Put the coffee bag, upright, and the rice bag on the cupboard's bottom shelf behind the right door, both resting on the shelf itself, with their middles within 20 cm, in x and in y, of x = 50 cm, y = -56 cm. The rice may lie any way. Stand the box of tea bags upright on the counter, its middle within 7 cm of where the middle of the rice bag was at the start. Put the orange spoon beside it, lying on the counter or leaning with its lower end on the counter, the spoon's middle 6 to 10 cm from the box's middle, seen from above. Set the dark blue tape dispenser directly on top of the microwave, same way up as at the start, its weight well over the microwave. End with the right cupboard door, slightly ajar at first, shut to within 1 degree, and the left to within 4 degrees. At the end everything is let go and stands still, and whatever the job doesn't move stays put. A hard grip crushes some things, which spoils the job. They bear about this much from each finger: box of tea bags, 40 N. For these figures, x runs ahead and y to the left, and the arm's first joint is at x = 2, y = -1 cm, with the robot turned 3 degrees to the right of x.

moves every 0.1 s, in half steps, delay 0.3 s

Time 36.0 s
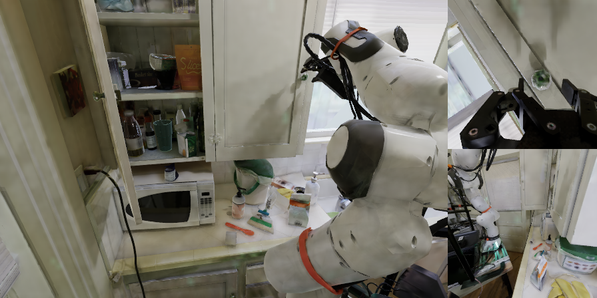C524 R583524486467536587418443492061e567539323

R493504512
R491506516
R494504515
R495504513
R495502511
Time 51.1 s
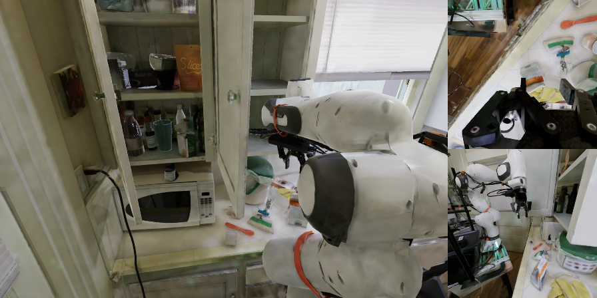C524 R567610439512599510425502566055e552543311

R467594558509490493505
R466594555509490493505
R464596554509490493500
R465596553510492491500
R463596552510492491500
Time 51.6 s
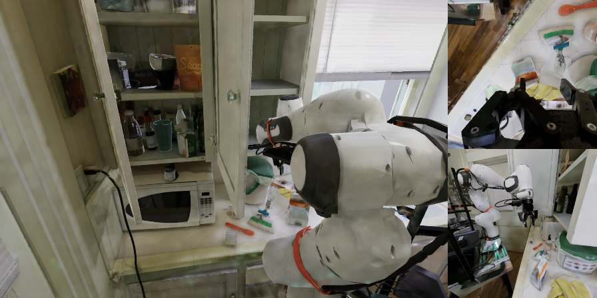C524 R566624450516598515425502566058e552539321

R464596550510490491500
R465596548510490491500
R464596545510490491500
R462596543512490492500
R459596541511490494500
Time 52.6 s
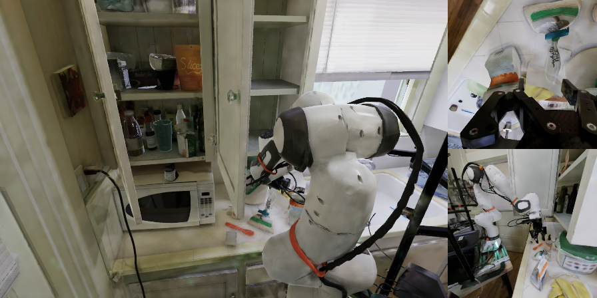C524 R561657470526592528423503563060e551537351

R459540520507490499500
R459534515506490500500
R458530513506490502500
R459526509506490502500
R460522507504490502500
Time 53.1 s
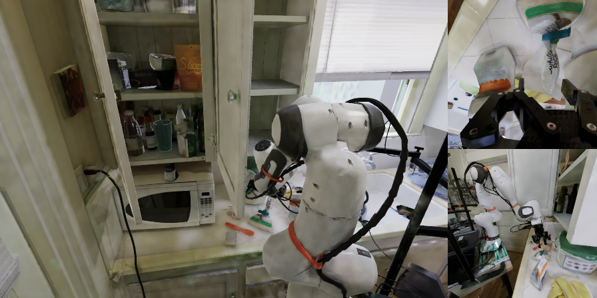C524 R560665474529591531422503563060e552538360

R459522504504490502500
R457522504503490503500
R457520504503490503500
R459516500503490503500
R460512498500490504500
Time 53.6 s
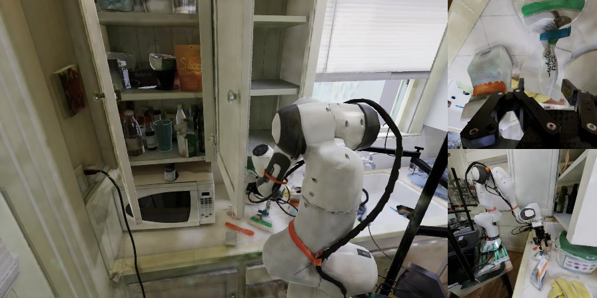C524 R560668476530589533422503563060e554539365

R460508496500490504500
R460506496500490504500
R461506495500490504500
R462506493500490504500
R466506492500492504500
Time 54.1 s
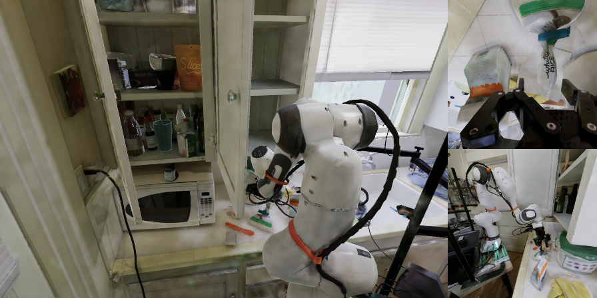C524 R559670477530589534422503562060e554540367

R480504491499494502500
R491504490
R499502491
R503500493
R503496497
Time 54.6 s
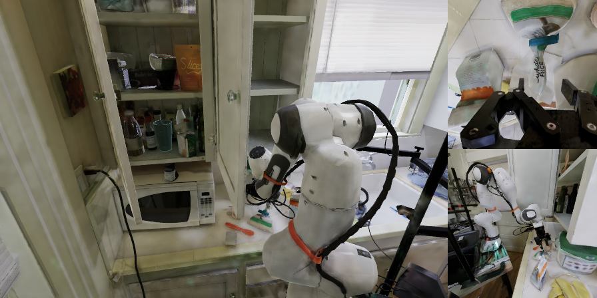C524 R554671477527589535420501560060e554540367

R503496499
R503494499
R501494498
R501494498
R501494498
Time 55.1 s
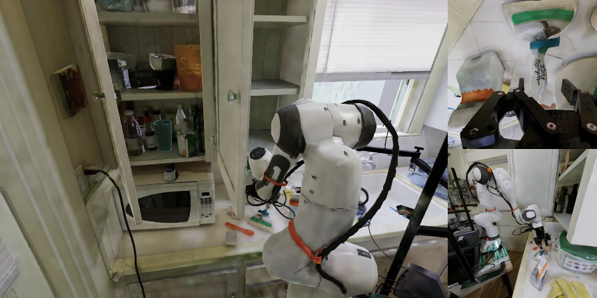C524 R554671476527590535419501559060e554540367

R501496498
hold
hold
hold
hold
hold
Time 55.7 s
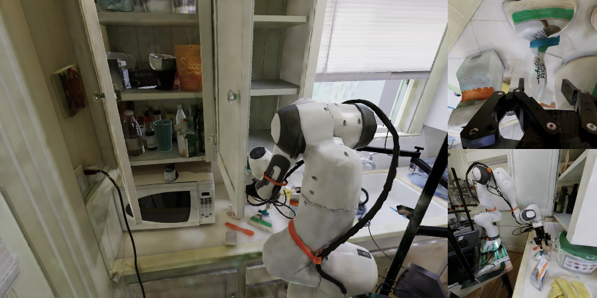C524 R554671476527589535419501559060e554540367

R499512502
R500522504503500499500
R502548510505500498500
R504572517506500496500
R505588524506500500500
R503592534506500502500
R501580539
R497568542
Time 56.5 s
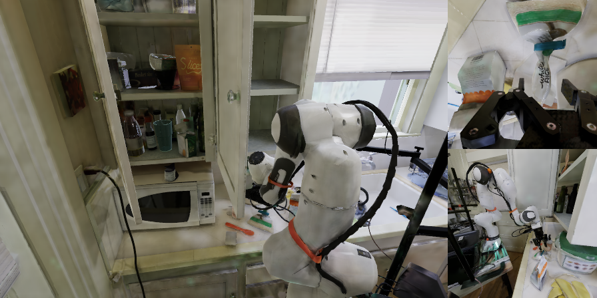C524 R556675475530588538419503558060e554541369

R495552539
R492538534
R492528529
R492520525
R491516520504500502460
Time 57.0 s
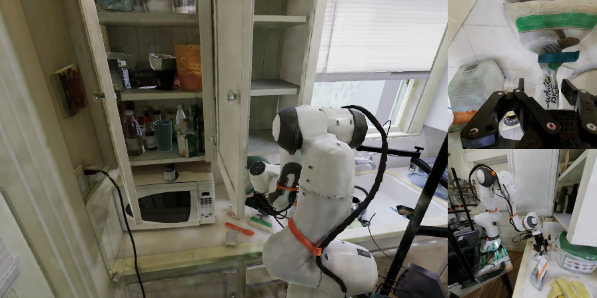C524 R558685477530587538419502558060e557545379

R492514518504500502460
R492514518502500501460
R493514517502500501460
R495512511501500503463
R498508506500500500474
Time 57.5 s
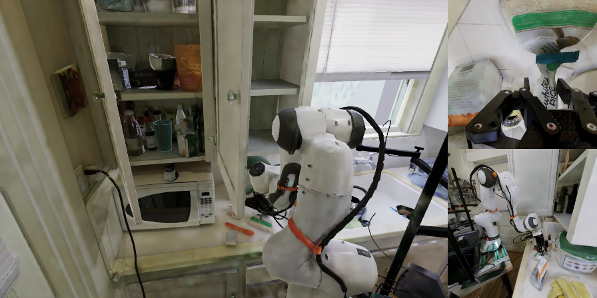C524 R557686479530587539419502558041e558546382

R499506502499500502481
R496504498499500502481
R497502497499500502481
R497502497
R497502497
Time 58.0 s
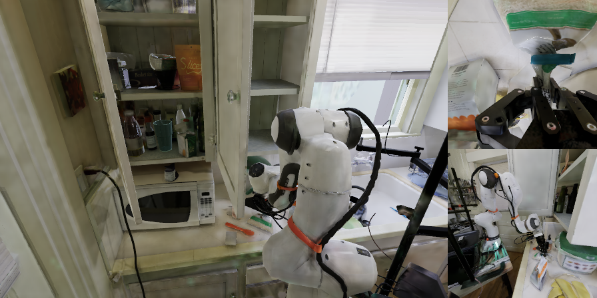C524 R557688481530587540419501558019e558547384

R497502497
R497502497
R499490493
R500478489
R504452484
R510426476
R515418476
R517418475
R517436475500498494490
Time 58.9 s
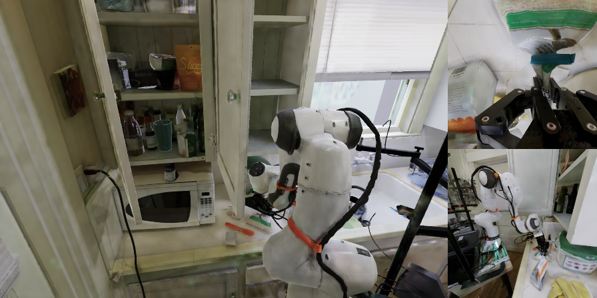C524 R556687481527588539419499558019e557546383

R517454475
R516468478
R517474481
R515474485
R514474487
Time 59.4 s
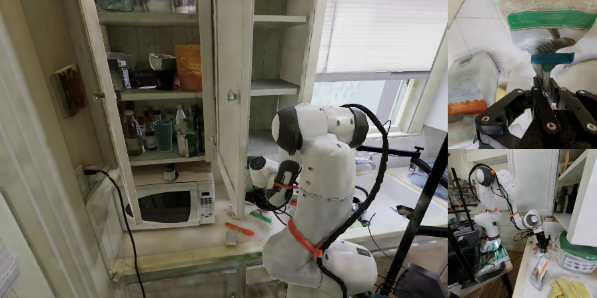C524 R556680480527588540418499558019e556543377

R514474488
R511478489
R508488492
R504496495
hold
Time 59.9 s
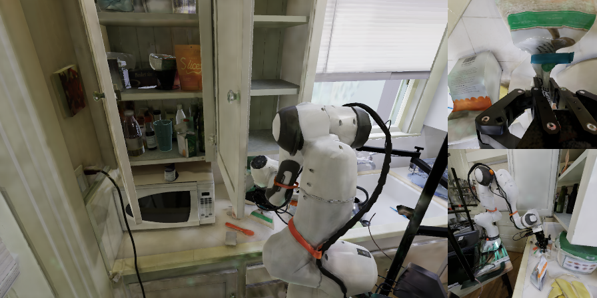C524 R557678478528588540418500557019e556542375

R501504503
R500504504
R500504506
R500504506
R498504506
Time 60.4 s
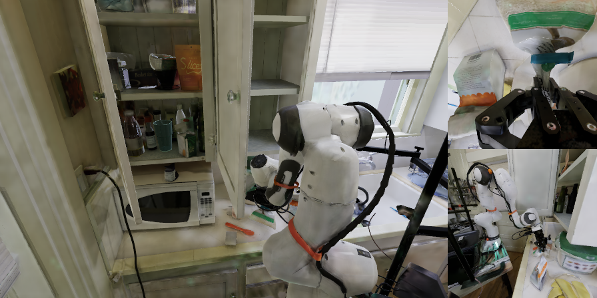C524 R558676477529587539418501558019e556541372

R498504506
R498504506
R498504506
R498504506
R498504506
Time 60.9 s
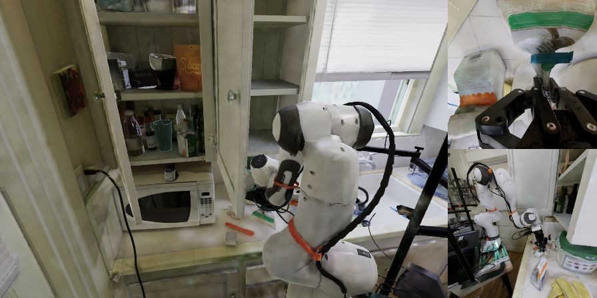C524 R558676477529587539418501558019e556541372

R498502506
R498502504
hold
hold
hold
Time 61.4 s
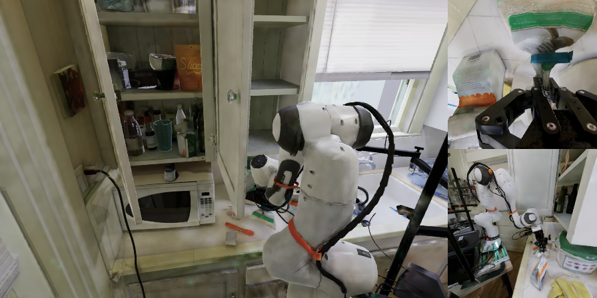C524 R558677477529587539418501558019e556542373

hold
hold
R502476496503498499490
R502454494505496498490
R505416489509492495490
